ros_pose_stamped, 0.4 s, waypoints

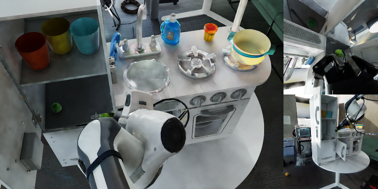R 599 -93 472, 70 23 -68, -31 95 0, 32. Camera 151 -1 1200, 54 -25 -81, -44 -90 -1
pose: {position: {x: 0.5993, y: -0.0932, z: 0.4723}, orientation: {x: -0.146, y: 0.905, z: 0.061, w: 0.394}}
gripper: {position: 0.0317}

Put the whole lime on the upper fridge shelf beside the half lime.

pose: {position: {x: 0.6699, y: -0.0372, z: 0.4467}, orientation: {x: -0.074, y: 0.903, z: 0.037, w: 0.423}}
gripper: {position: 0.0009}
